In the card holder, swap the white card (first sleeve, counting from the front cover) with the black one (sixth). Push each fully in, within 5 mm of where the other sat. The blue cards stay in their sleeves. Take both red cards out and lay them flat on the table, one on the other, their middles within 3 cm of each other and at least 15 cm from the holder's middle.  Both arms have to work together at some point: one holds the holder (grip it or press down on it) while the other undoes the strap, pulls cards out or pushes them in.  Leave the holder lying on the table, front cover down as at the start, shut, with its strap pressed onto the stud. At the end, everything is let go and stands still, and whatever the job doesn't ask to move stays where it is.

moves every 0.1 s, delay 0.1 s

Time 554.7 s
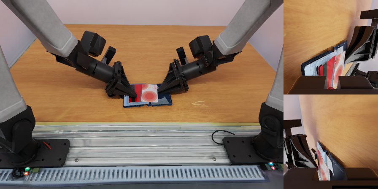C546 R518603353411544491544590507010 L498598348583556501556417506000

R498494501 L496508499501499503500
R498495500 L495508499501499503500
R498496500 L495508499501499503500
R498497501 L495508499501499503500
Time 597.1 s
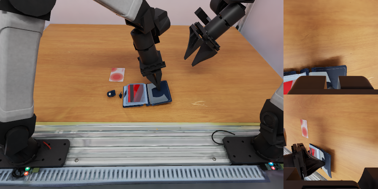C546 R543580368437577492576563511039 L518599355530595496595470506000

L480484502503498498500
L471489501502499498500
L466496500501499498500
L467499498
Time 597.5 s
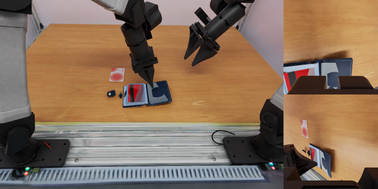C546 R543580368437577492576563511039 L510594355531595498595469507000

L471499496
L481497498
L486501499501502498500
L488505498
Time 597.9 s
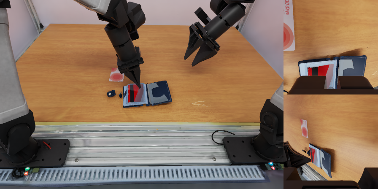C546 R543580368437577492576563511039 L501594354532595498595469508000

L488507497
L492504498
L495502500
L495502500
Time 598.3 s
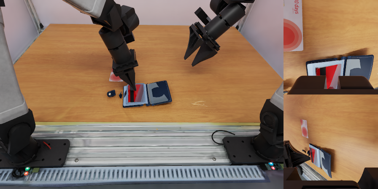C546 R543580368437577492576563511039 L497596353533595498594468507000

L494503500
L492504499
L493504500
L495502500
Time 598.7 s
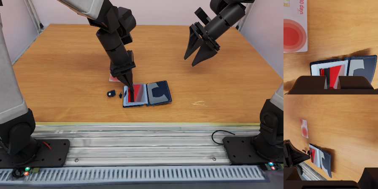C546 R543580368437577492576563511039 L495598353533594498594467507000

L498501500
hold
hold
hold
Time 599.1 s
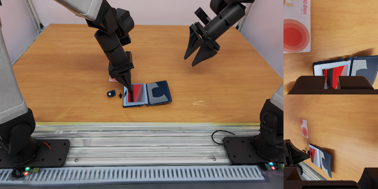C546 R543580368437577492576563511039 L494598353533594498594467507000

L500501500
L500504500
L500506500
L500508500
L500509499
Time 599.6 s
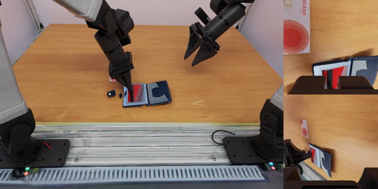C546 R543580368437577492576563511039 L494599354534594499594466506000

L499511498
L502510498
L504509498498500502500
L506509498498500503500
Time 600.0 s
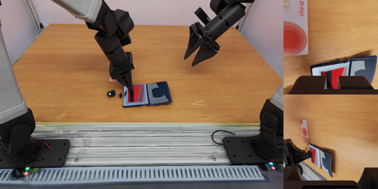C546 R543580368437577492576563511039 L495599354535594500593465506000

L509509499498500503500
L508509500498499503500
L511509500498499503500
L512509500498499503500
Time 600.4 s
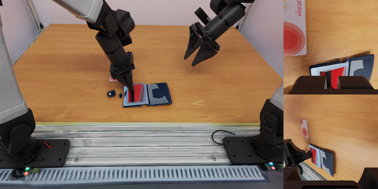C546 R543580368437577492576563511039 L496599354535593500593465505000

L511509500498499503500
L509509501498499503500
L506509501498498503500
L506509501498498503500
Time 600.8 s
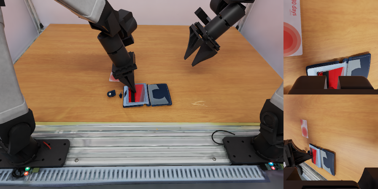C546 R543580368437577492576563511039 L497599354536593500593465505000

L506509501498499503500
L506509501498499503500
L505509500499499503500
L503509500
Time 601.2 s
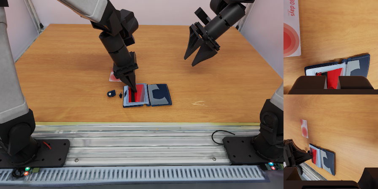C546 R543580368437577492576563511039 L498599354535594499594465506000

L502509499
L502508499
L502508499
L502508499
L502508499
L502508499
L502508499
L501508499
L501508499
L500506499
L499503499
L498500499
L497498499
L494496499499500501500
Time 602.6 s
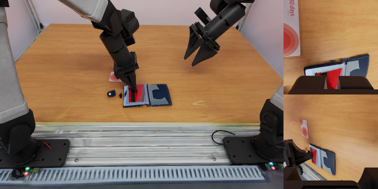C546 R543580368437577492576563511039 L498599354535594499594466507000

L491493499499500499500
L489491499
L487489498500500497500
L486489498501501496500
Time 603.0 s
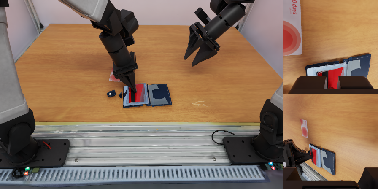C546 R543580368437577492576563511039 L497599354534594498594466507000

L486490498501501496500
L489492497501502496500
L489494497501502496500
L488494497501502496500
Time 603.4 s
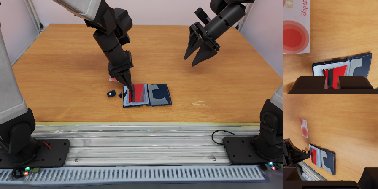C546 R543580368437577492576563511039 L494598354536593498593464508000

L489493498501501496500
L492492499501501496500
L495493499501501496500
L497493498502501497500
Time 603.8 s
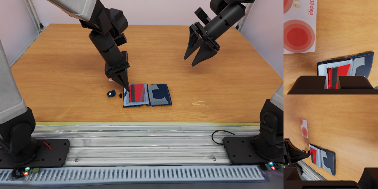C546 R543580368437577492576563511039 L492598354537593498592463508000

L496494498502501497500
L496493498
L496494498
L498495499
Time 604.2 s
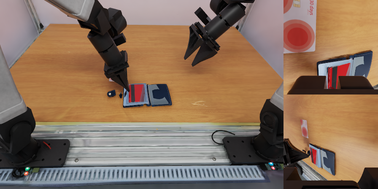C546 R543580368437577492576563511039 L492597353539592499592461507000

L498497499
hold
hold
hold
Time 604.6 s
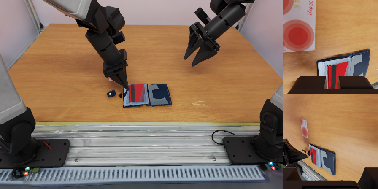C546 R543580368437577492576563511039 L491596353540592499591460507000

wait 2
R508500498500500498506 L505499500499500502518
R517500496500500497506 L510498500499500504518
R524500496501500495510 L515496502500500505533
R527500497502500494507 L521495507501499505516
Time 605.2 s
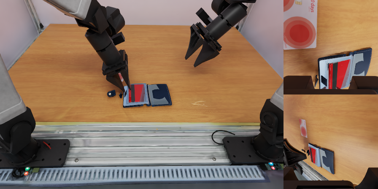C546 R545580368438578492577563509045 L491595352539592498592461506024

R527499496503499494510 L520498507500498506527
R525498496504498494506 L517501506499497507516
R520497497505498495500 L513503505499497506509
R513496498505498496500 L514502506500498506516
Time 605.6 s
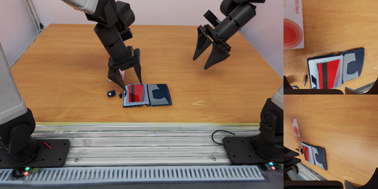C546 R552581367442581491580559507056 L496593353536593498593464505056

R507495498505498498500 L514503505500498506518
R505494498504498499500 L515503505500498506508
R504494498503499499500 L511504504500498505500
R504493498503499499500 L508507505500497504500
